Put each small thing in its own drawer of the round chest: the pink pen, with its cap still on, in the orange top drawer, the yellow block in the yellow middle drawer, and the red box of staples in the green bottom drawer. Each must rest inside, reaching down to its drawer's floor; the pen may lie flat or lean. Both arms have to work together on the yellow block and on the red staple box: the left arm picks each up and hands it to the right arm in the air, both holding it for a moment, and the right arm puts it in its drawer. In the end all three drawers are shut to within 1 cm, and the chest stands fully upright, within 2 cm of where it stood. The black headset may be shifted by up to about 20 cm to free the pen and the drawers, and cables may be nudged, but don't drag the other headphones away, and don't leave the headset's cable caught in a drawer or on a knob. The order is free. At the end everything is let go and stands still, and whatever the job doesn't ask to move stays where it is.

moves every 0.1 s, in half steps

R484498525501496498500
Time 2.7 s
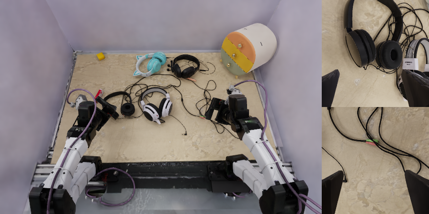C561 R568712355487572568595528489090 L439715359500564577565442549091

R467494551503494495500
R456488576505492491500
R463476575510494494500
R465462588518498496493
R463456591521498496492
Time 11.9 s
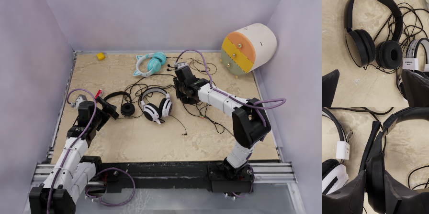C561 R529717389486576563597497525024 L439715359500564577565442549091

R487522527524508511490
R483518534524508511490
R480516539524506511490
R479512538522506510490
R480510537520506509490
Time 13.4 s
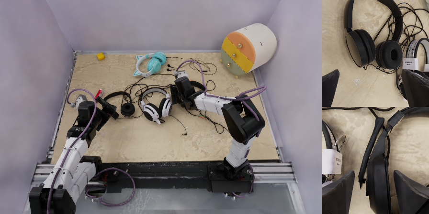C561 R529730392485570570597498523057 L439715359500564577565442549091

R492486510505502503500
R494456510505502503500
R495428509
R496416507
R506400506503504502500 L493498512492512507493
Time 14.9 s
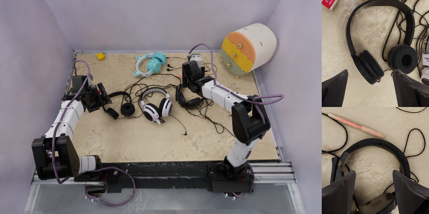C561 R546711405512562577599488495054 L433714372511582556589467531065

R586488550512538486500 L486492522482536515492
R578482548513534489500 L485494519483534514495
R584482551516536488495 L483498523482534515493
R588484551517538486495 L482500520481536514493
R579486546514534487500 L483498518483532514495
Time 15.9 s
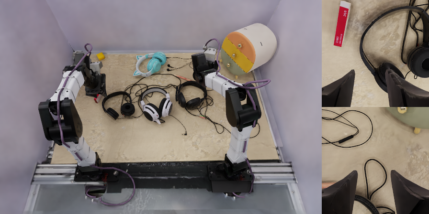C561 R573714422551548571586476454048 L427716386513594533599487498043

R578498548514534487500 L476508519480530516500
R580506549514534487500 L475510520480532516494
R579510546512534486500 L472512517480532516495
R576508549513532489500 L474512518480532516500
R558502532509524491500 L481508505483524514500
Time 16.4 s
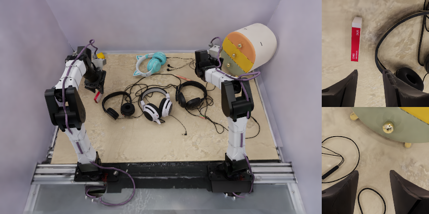C561 R585719432566540563575474439046 L423719393509597522598495482036

R554502523508522493500 L486506501484520512494
R546496521508518493500 L488502498485518510494
R541498525508518493500 L490500506486518508500
R543504522507516492500 L493504505487516507500
R540504515504516493500 L495504497487514507500
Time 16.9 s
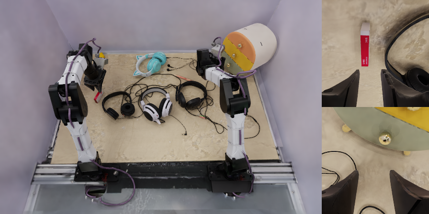C561 R589722436572536560569474433046 L420720396507598517597498475031

R537500511503514495500 L497502494487512507500
R533494511503512495500 L498498495490512506500
R531494510503512495500 L498498499493510505500
R532498509503512495500 L497500496491510504500
R532500509500512496500 L497500496491510504500
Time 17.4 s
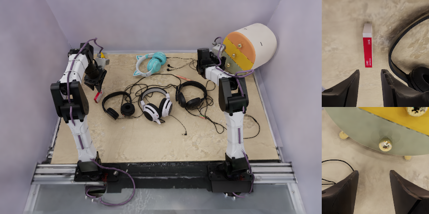C561 R592723439575533557565474429046 L419721397505599513595499470031

R528498504500510496500 L498498495493508505500
R525494500499508497500 L500498491494506503500
R524492495499506497500 L503496490495504502500
R521492496499506497500 L503496490495504502500
R521494496499506497500 L503496490495504502500
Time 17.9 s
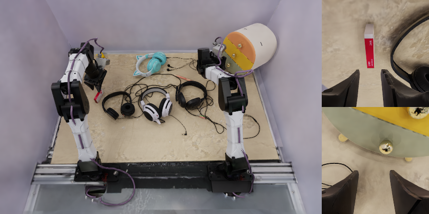C561 R593724440576532556564474428046 L419721397504599512595500468031

R521494496499506497500 L504496493
R518494496 L502498497
R513494498
R505496498
R498496499
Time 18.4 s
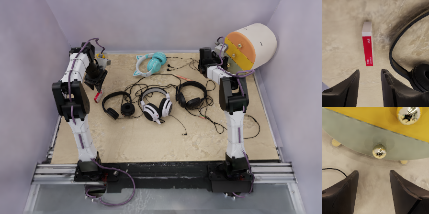C561 R596723440578531554562474426046 L419721397504599510594500466031

hold
hold
hold
hold
hold
R510500506498498499495 L494516494489496503500
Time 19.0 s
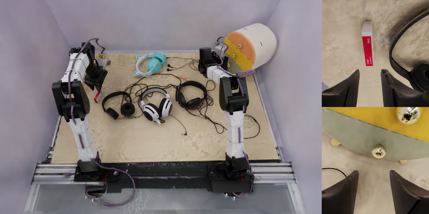C561 R596723439578532554562473426045 L419721397503599510594500466031

R524502511500500500495 L486532488476494507500
R530504517500498500495 L487548486475494509500
R535506519 L490554481477494508500
R530514519 L494544474484494505500
R522518519 L499530481491494504500
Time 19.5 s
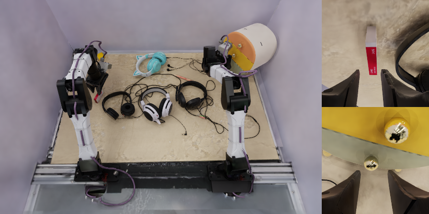C561 R602722440580531552560472425040 L417728397500600500594500467031

R512516520501494503500 L500530484493494501500
R507514520501494503500 L502532488495494502500
R507510520503494504500 L501534489496496500500
R508512518501494503500 L501536489496496500500
R510514515501494503500 L502536492
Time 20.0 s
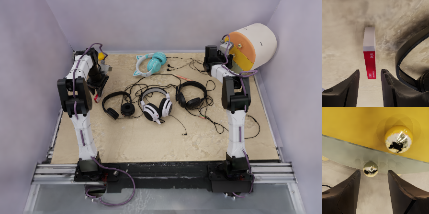C561 R604722442580531552560472425040 L417732396500600498594500467031

R507514516501494503500 L502532492
R504514514503494504500 L502526492
R501512514503494504500 L502520492
R499512513503494504500 L502516492
R499512513501494503500 L501514489
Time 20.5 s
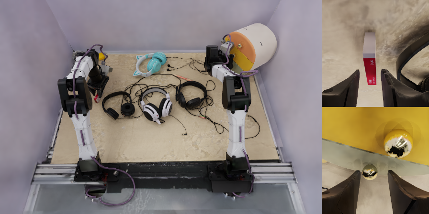C561 R605723442580531552560472425040 L417734396500600498594500467031

R499512513501494503500 L501512489
R500512512501494503500 L501508494
R500510509
R499506506
R498504503
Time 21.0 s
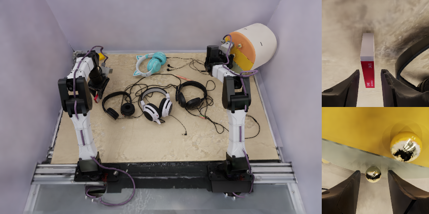C561 R605724444578532554562473426040 L417735395500600497595499469031

hold
hold
hold
hold
R500502500502500501460 L500500500500500500470
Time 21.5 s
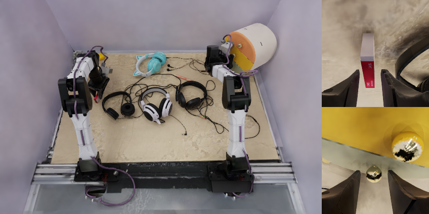C561 R605724444578532554562473427040 L417735395500600497595499469031

R500502500502500501460 L500500500500500500470
R499502497500500500476 L500500500500500500482
R499502497500500500481 L500500500500500500487
R499502497500500500481 L500500500500500500487
R499502497500500500481 L500500500500500500487
R489502491 L500476500504500500490
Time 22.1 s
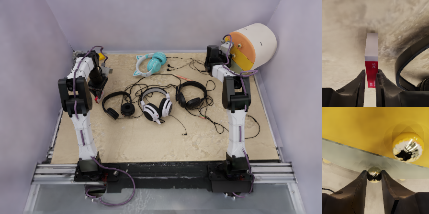C561 R605724444578532554562473427021 L417735395500600497595499469014

R478502486 L499452502508500498490
R458502472 L499428502514500496490
R443502459 L500406504518500496490
R423502448 L505384507524500495490
R415502443 L508372511527500492490
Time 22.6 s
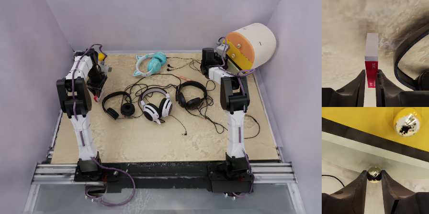C561 R598724440578530555562472427021 L418730394500600500595500469014

R413504442499504506490 L516376520529498489490
R411502442499504506490 L524384527530498487490
R413502442499504506490 L538400535530494483490
R414502441501502507490 L551408540531492478490
R421498445501502507490 L568416551534490476490
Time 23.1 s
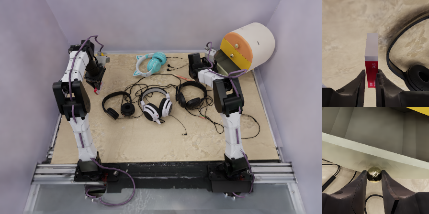C561 R583725432579529554561470427021 L421718399506599512596497472014

R427496446502502508490 L581418561536488472490
R449496460502502508490 L570428548531492476490
R468496471502502508490 L573428559536490476490
R485496482502502508490 L572430568540488474490
R492496486501502507490 L562430562538490477490
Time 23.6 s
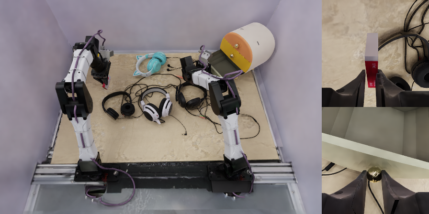C561 R576725428579529554561471427021 L432716406515597521597489478014

R495494488501502507490 L574426569540492474490
R495494488502500505490 L580422570541490472490
R497494489 L566424562537492475490
R498494492 L577420563538492473490
R499496493 L581416564540492470490
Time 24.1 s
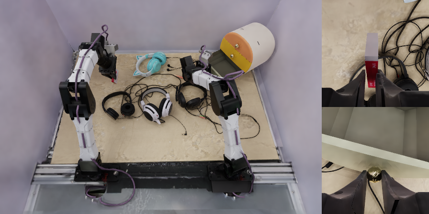C561 R575725427578532554562472427021 L442714413523592533597481483014

R500498496 L569418557537494475490
R502498497500502500522 L579416555537496470490
R503498499500502500522 L583412553536496468490
R503496499501502498521 L570416543533498470490
R483486489497498496500 L579410544534498468490
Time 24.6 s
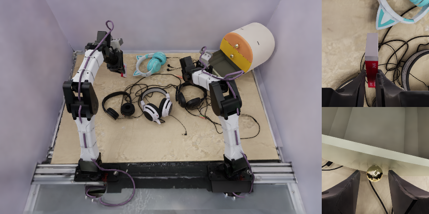C561 R575725426578533554562476425042 L454711421533584543595471485014

R463478475497496498500 L586404543536500465490
R463478475 L574408536533500470490
R460464469500490504500 L584400535535502467490
R468454466502486508500 L590392536535502462490
R482458474502488508500 L575396530534502468490
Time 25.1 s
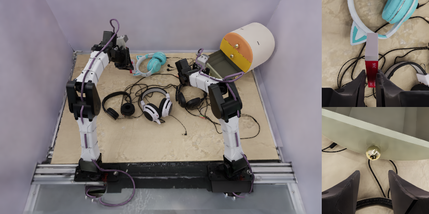C561 R569724421575535556565475429042 L464709424541577549591461485014

R481452480505482516500 L583390528534504464490
R477452483507474524500 L589386524533506461490
R481468485503476520500 L574390523533506466490
R479456488505470524500 L583384519533508461490
R476450494508466527500 L590380516534508459490
